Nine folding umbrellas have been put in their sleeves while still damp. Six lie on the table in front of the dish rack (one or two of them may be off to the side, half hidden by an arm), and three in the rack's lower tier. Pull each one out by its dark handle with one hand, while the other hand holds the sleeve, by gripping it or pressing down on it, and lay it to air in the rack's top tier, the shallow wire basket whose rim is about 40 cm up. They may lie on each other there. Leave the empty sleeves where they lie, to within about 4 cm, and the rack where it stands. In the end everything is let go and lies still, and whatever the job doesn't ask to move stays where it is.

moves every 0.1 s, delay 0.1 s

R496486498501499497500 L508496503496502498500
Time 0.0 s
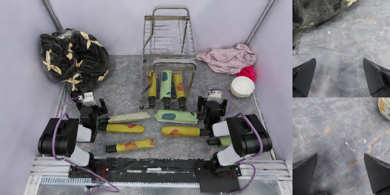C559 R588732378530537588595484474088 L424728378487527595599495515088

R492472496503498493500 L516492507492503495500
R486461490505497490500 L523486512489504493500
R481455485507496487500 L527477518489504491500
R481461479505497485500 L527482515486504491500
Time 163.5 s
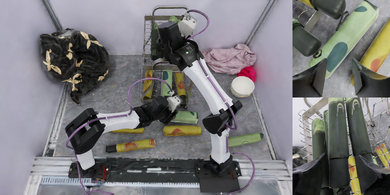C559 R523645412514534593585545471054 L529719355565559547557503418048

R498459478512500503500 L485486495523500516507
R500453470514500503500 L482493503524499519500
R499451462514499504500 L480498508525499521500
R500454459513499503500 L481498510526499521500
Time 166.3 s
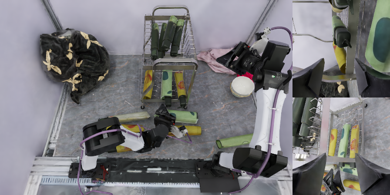C559 R576649382462539584579561507054 L520712360543517588503598480056

R495532506500482503500 L496511504507499506500
R492531508500483503500 L496510503505499505500
R486528508502482503500 L496506503503498503500
R483534511501480504500 L496505503502498502500
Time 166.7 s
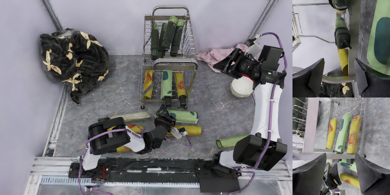C559 R576661385451542576575565513054 L521713361544512589499599487056

R486529509501483503500 L496508503500498503500
R482530511500484504460 L496510503500498503500
R476528511501483504460 L496510502499499503500
R471531514501481505467 L497508502
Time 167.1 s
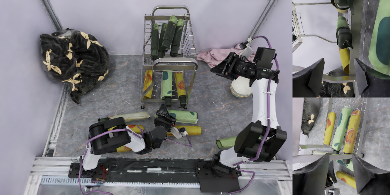C559 R575671388443544569572567517029 L520713361543512589499599488056

R475526510501484504493 L497503502
R474527511500485505500 L498501502
R471524512500485505500
R466526516500483505500
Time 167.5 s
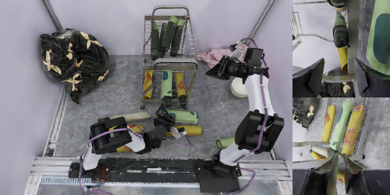C559 R570680393435545561569570521009 L519715361542512590498599487056

R471520512500486505500
R471516514501486505500
R470508518504486505500
R465509523505484506500
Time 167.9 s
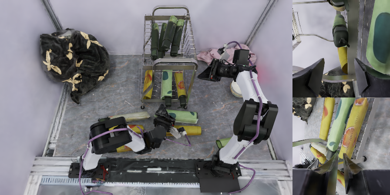C559 R563691396429548551565573521009 L519715361542513590497599487056

R469506518504486506500
R468507516503487506500
R467504518503487506500
R462504523503485506500
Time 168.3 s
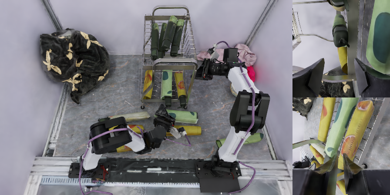C559 R556698402424548544562575524009 L519715361542513590497599487056

R467502517503487506500
R466505514501487506500
R468503510500488505500
R467499514501487505500
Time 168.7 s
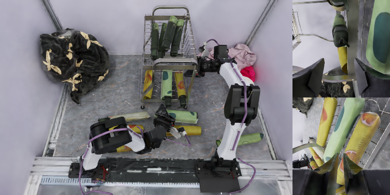C559 R548703409420548537559576528009 L519715361542513590497599487056

R466501509500487505500
R473501501499489506500
R477500498498491506500
R480497498499491505500
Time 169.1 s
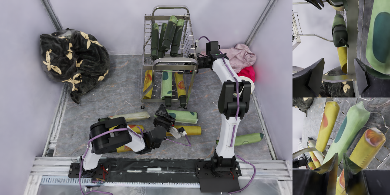C559 R541706414418548531557576532009 L519715361542513590497599487056

R480494501500492505500
R479494499500491505500
R480496497499492505500
R482496497499492505500
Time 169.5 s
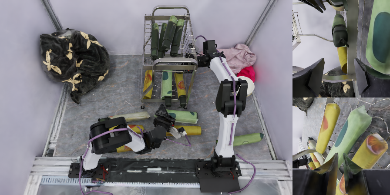C559 R538707417417548529556576533009 L519715361542513590497599487056

R482496497499492505500
R483496496499492505500
R485495494500493505500
R487494493500493505500
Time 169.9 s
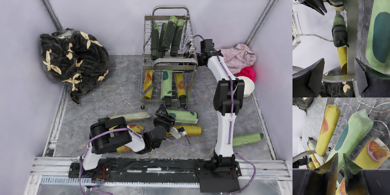C559 R536708418417549527555576533009 L519715361542513590497599487056

R488493492500494505500
R489493493500494505500
R489493493500494506500
R489493493500494506500
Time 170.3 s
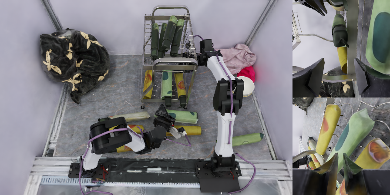C559 R536708418417549526555577533009 L519715361542513590497599487056

R490494494501494505500
R492495496501496504500
R496497497500497502500
R499498499
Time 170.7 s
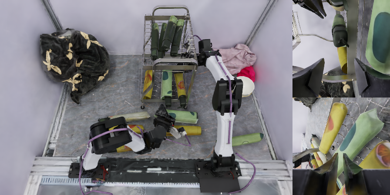C559 R533706416414545523550579536009 L519715361542513590497599487056

hold
hold
R502502500
R502502500
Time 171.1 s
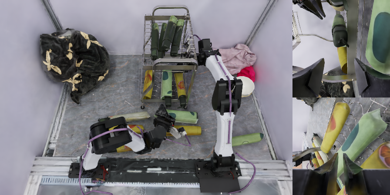C559 R533706416413544521549579536009 L519715361542513590497599487056

R502502500
R502501501
R502502500
R501501500
R501501501
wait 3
L503501507
L506502515
R493503502 L509503522
R485505503 L514504526
R479510505 L519505526
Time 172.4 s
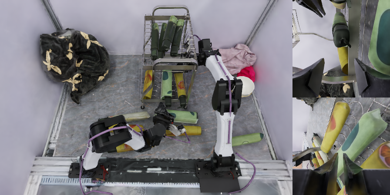C559 R533706416413545521549579536009 L518715365541512591498599487056

R475514505 L521507524
R479518505 L519507520500503502500
R486520504 L518507518501503502500
R494519503499503500500 L515506513501502502500
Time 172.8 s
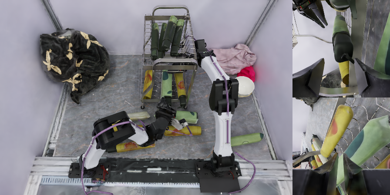C559 R526708417413544520549578538009 L521715372540512591500599487056

R498517503499503500500 L514506510501502503500
R501525501497504497500 L512504506501502503500
R503528501495504495500 L510502505501502502500
R503528500495504495500 L509503504501502502500
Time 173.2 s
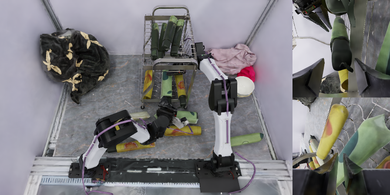C559 R526713417413545521550579537009 L523716375541512590500599487056

R504531499494503495500 L508503504501502502460
R505537497493504494500 L508503504501502502460
R506542497492504493500 L508503504501501502460
R507545496491504492500 L507502503501501502472
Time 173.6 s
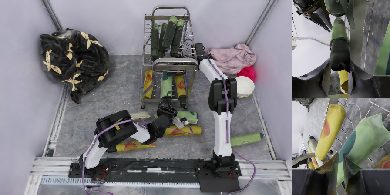C559 R526713417413545521550579536008 L523717375541513590499599487029

R507546495490504491500 L506501501500501501472
R507546495490504491500 L505497498499502501472
R507546495490504491500 L504494497497502501490
R507546495490504491500 L504492497495502501490
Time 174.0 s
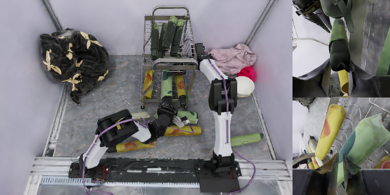C559 R526713417413545521550579536007 L524717376540513591498599487029

R507546495490504491500 L503489496494502501490
R507546495490504491500 L502488495493502500490
R507546495490504491500 L502490495494502499490
R506546494490504491500 L501492495495501497490
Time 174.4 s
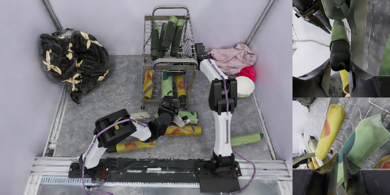C559 R526713417413545521549579536007 L525716376540516590494599485029

R506547494490504491500 L501494495496501497490
R506547494490504491500 L501494495497501497490
R506547494490504491500 L501494495497501497490
R506547494490504491500 L500495495497501497490
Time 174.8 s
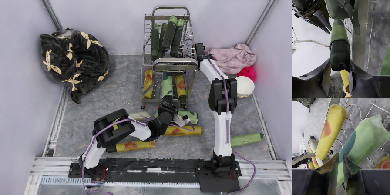C559 R526713417413544521549579537007 L525715377540518590495598483029

R507547494489504490500 L499496497498500498490
R507548494489504490500 L500498497
R507549494489505490500 L500500497
R507549494489505490500 L500500498
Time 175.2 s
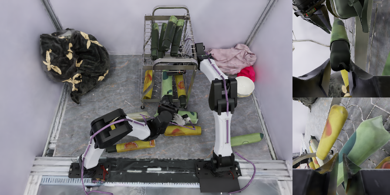C559 R526713417412543521548579537007 L524714376541519589497598481029

R508549494489505490500 L500500498
R507549494489505489500 L500500498
R507549494489505489500 L500501498
R507549494489505490500 L500501498
R507549494489505490500 L500500498
R507549494489505489500
R507549494489505489500
R507549494489505490500
R507549494489505490500
R507548494489505490500
R507549494489505489500 L499499494
R507549494489505489500 L498498488
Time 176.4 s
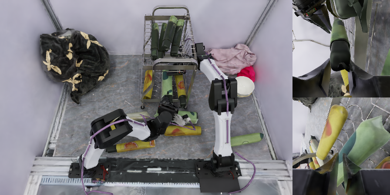C559 R526713417412543521548579537007 L524714376540519590497598481029

R507549494490505490500 L497495477
R507548494490504490500 L497493470
R507548494490504490500 L496490463
R507548495490504489500 L495488460
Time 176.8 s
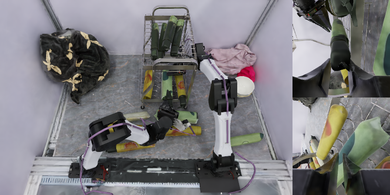C559 R526713417412544521548580536007 L524714368542519589495598481029

R507547495491504489500 L495488469
R508545496492505489500 L495486468501498497490
R508543498493505489500 L496484467501498496490
R508543497493504489500 L495484474501498496490
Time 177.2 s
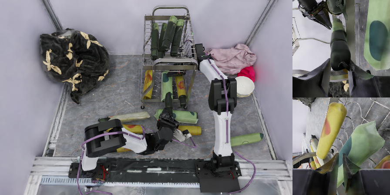C559 R526714416412544520548581534007 L523713355542521588493598480029

R508543497493504489500 L495483471501497496490
R508542497493505489500 L494484470501496496490
R508542497493505489500 L494485475502496496490
R507542497493504489500 L493484472502496496490
